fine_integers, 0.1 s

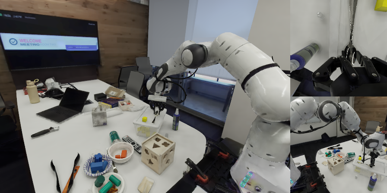R 694 -200 139, 0 0 -100, 84 54 0, 37. Camera -15 572 669, 70 -63 -35, -66 -75 3
69358,-20015,13869,-14990,-27587,-1,3653

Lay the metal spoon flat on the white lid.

69321,-20151,13812,-14999,-27575,-32,3
